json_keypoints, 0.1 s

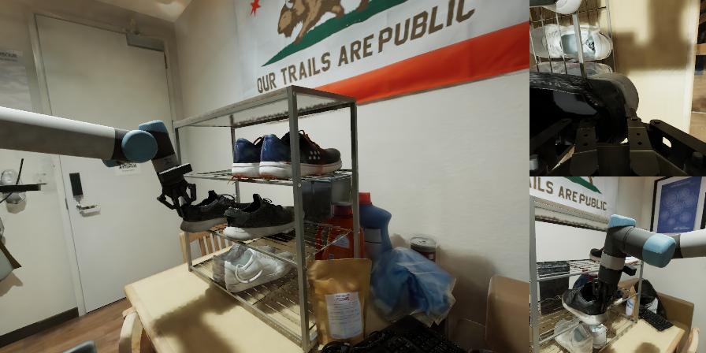R 568 118 313, 24 -3 -97, -97 8 -24, 15. Camera 222 -645 506, 69 72 -12, 71 -70 -7
{"arm": {"points": [539.3, 121.1, 430.0, 584.4, 116.6, 317.6, 550.9, 119.5, 309.4]}}

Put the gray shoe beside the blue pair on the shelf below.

{"arm": {"points": [544.9, 119.9, 428.2, 583.1, 116.1, 314.0, 563.7, 117.8, 309.2]}}
